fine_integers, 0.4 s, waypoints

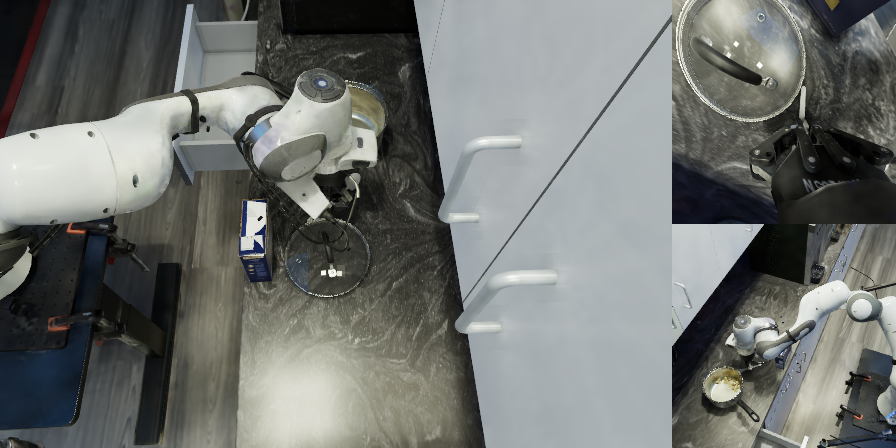R 694 76 15, 1 2 -100, -65 76 1, 10. Camera 675 -422 880, 3 45 -89, 100 -7 0
69383,7566,1538,-10748,29340,215,956

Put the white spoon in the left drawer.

67968,5587,15023,-11739,28965,-511,3
